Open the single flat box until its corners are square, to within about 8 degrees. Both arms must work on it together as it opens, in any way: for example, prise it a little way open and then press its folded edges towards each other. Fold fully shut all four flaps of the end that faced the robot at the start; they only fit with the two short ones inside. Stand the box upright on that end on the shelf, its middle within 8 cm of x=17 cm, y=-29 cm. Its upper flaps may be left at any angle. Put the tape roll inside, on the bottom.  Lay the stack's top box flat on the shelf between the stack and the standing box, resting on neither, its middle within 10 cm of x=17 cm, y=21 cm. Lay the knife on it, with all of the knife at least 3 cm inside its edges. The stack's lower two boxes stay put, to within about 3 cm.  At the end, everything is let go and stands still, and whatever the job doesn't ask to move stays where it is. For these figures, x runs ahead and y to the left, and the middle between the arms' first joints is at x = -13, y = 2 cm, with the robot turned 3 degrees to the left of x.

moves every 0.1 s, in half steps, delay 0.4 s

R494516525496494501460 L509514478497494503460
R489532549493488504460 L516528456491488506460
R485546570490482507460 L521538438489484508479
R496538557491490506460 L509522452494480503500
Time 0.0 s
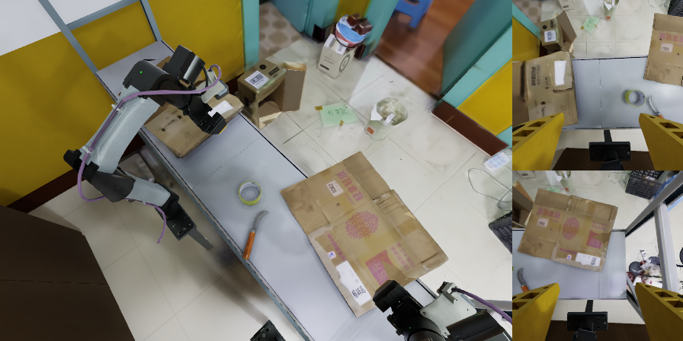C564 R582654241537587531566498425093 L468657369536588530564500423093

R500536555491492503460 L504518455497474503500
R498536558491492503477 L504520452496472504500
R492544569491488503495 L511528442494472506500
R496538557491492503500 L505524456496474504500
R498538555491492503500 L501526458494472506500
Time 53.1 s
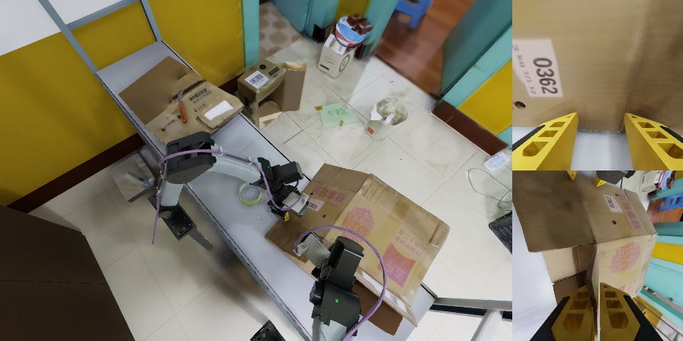C564 R556687274531583546555445563003 L534727315548579462437500422055

R463490497484488501499 L491492503487488490500
R462492495483488503499 L489492503487488490500
R462494495482488501499 L489492503487488490500
R462498492482488501499 L489492503488490487500
R461502491480488500499 L490492501488492487500
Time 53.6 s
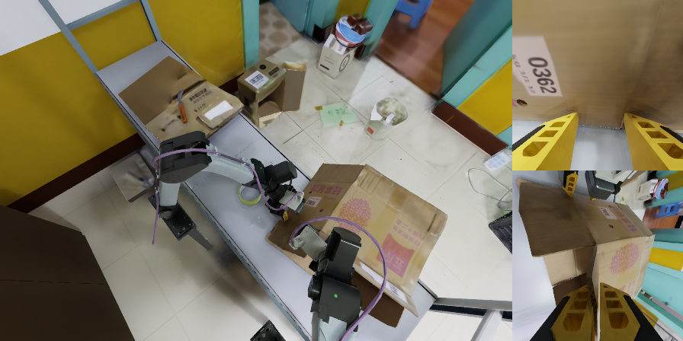C564 R552680279528583549553444564003 L534725315555574461442501419055

R461506491480490500499 L490490501488492487500
R458510488477490500499 L500482508489492483500
R455516482473490498499 L510470516491490476500
R454520478470492498499 L514464517492492474500
R454526475468492498499 L512464519492492474500
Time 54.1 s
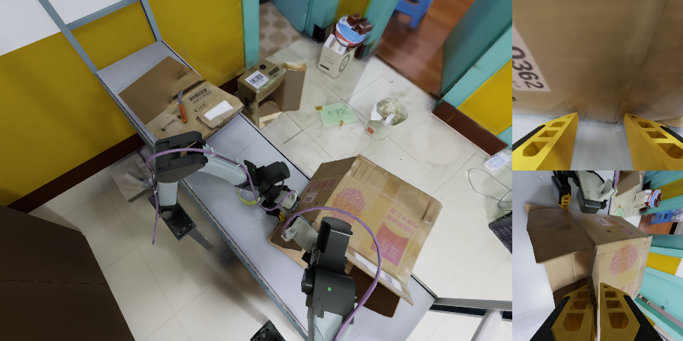C564 R547674284526581552551442564003 L530727314558570459444498417055

R457530470465494495499 L512466519492492474500
R461534465463494494499 L511466520492492474500
R465538461462494492499 L511466520492494474500
R471542458459494489499 L514462523495494474500
R474544456459494487499 L515462524495492474500
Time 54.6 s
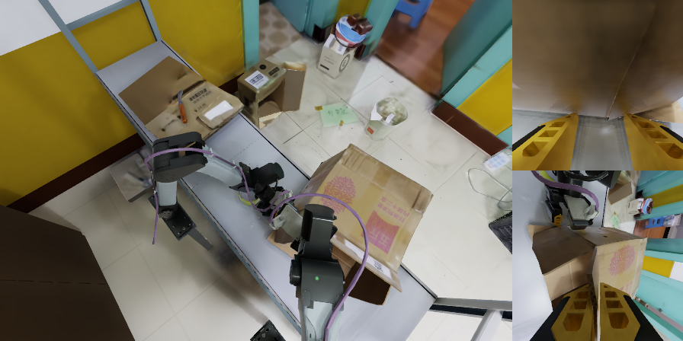C564 R539668292524579557551440562003 L527727313562565456445496416055

R477546453458492485499 L514464523496492476500
R488548445456492484499 L515464521498492477500
R491546445456492484499 L518462522498492477500
R491546445458492482499 L521462522498492477500
R491546445458490482499 L521462522499492479500
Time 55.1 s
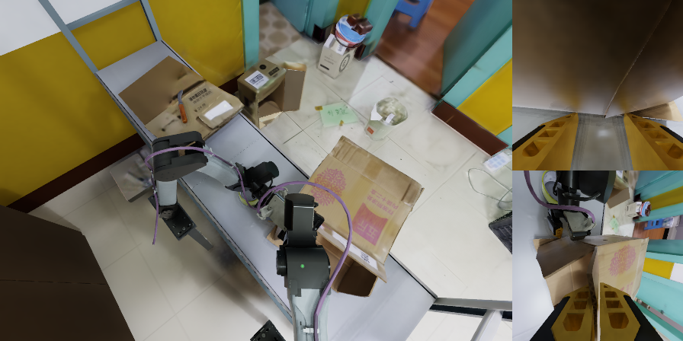C564 R531667297523579557552440561003 L525728314565560453445494417055

R490548446458488482499 L522464523500492477500
R490548446458488482499 L522464523500492477500
R491548445456488484499 L521466522499494479500
R490550443456486484499 L517470517499496482500
R491550442456486484499 L513476510500498486500
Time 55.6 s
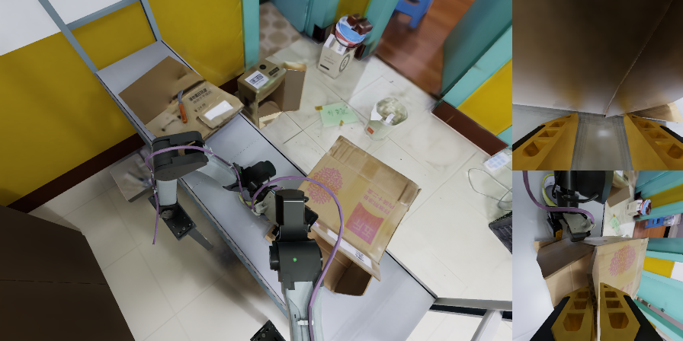C564 R529666298525579556553440560003 L525727314567557452445494417055

R494552439455486482499 L510482507502498487500
R497552436455486482499 L508484506502498490500
R500552436455486482499 L508484506502498490500
R501552435455486482499 L508486506503498492500
R501552435456486481499 L507488504503498494500
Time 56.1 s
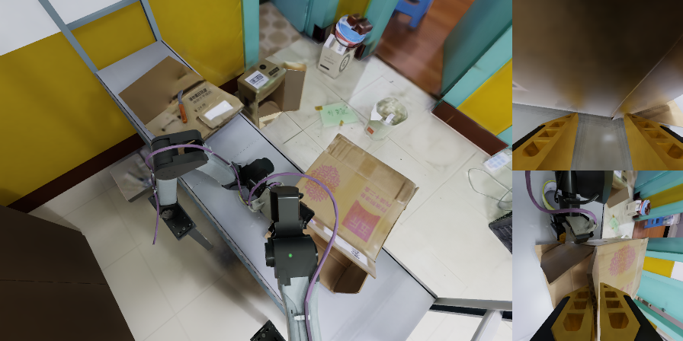C564 R527666300525579557554440559003 L526725316571552453447496415055

R501552435456486481499 L504492504
R504550435458486482499 L503498503
R507550438456488484499
R510548438461490485499
R512542441463492488499 L500504503
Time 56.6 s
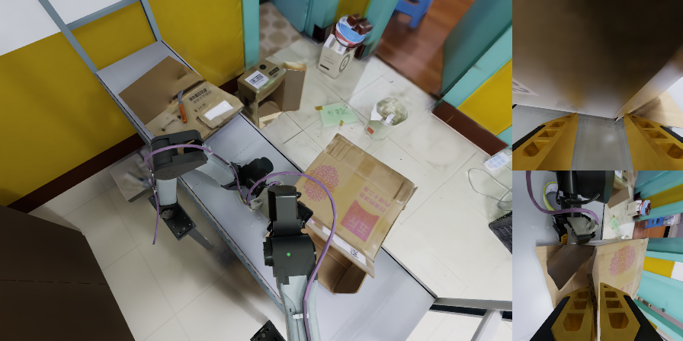C564 R526666300525579556553440560003 L527723316573549453447498415055

R518532447470496490499 L497508503
R519528451475500491499 L496512501
R521524458479504493499 L496512501
R518520464482506493499 L496512501
R516516468485506493499 L496510501
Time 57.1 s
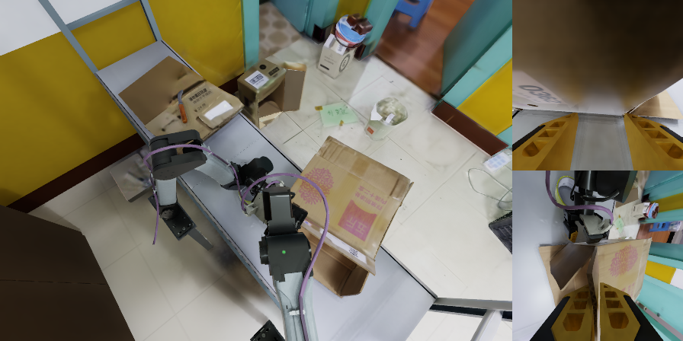C564 R524669297523583551547444569003 L528722317574548453447500415055

R516516468486504494499 L494510500
R515516469486504494499 L494510500
R515516469486504494499 L496508499
R512516472485504495499 L497506500
R509518478486502497499 L499504499
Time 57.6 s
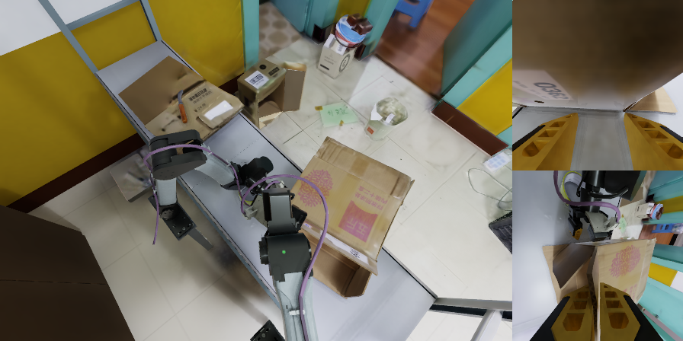C564 R524670296524584550545445570003 L528722317575548454448500415055

R505518482487502498499
R502518484487500501499
R497518486489498503499
R496516487489498503499
R493516490490498504499
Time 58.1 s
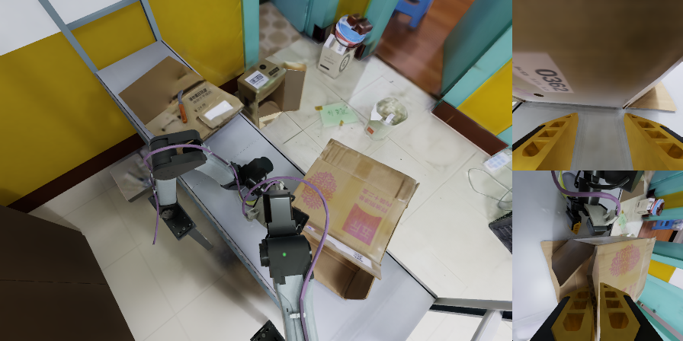C564 R526669294528583548545445570003 L527723317574550454448499415055

R492516491491496503499
R493516493491496503499
R493516493491496503499
R492516494491496503499
R492516494491496503499
